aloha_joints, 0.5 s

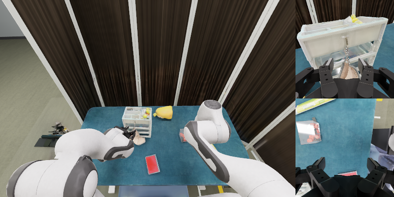R joints 6 -42 -5 -154 -3 113 48, 326 -245 308, 0 0 -100, -100 0 0, 85. L joints -39 -10 34 -156 -146 149 121, 484 160 195, 79 -41 -47, -46 -89 -1, 50. Camera -62 26 1079, 70 0 -72, -1 -100 -2
[-0.672, -0.180, 0.587, -2.723, -2.545, 2.605, 2.115, 0.59, 0.099, -0.725, -0.080, -2.690, -0.054, 1.968, 0.842, 0.99]

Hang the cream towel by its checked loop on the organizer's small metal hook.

[-0.687, -0.489, 0.556, -2.739, -2.428, 2.971, 2.022, 1.00, 0.099, -0.725, -0.080, -2.690, -0.054, 1.968, 0.842, 1.00]
